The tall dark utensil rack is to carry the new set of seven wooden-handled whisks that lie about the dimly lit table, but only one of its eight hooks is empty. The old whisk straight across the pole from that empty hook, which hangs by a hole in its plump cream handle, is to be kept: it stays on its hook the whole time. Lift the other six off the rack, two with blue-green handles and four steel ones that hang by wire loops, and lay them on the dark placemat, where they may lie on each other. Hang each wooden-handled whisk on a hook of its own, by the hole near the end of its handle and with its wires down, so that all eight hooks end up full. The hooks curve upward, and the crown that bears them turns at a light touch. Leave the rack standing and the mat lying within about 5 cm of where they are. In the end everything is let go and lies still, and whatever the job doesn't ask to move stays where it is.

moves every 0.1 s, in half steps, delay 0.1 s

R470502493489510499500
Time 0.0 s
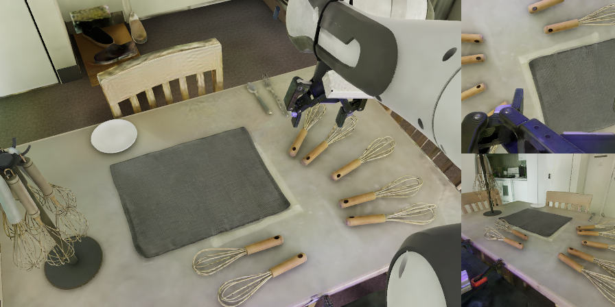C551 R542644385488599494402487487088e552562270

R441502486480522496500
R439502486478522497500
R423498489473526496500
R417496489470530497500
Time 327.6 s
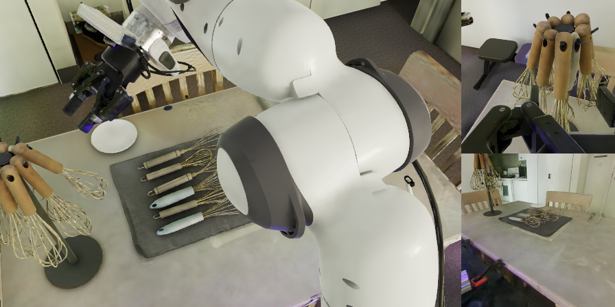C551 R428633377437546438433509574060e523576315

hold
hold
hold
hold
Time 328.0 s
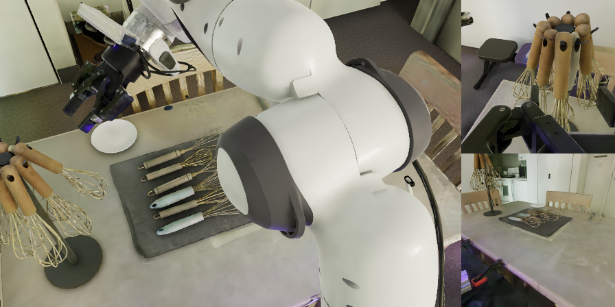C551 R428633377437547438433509574060e523576315

done
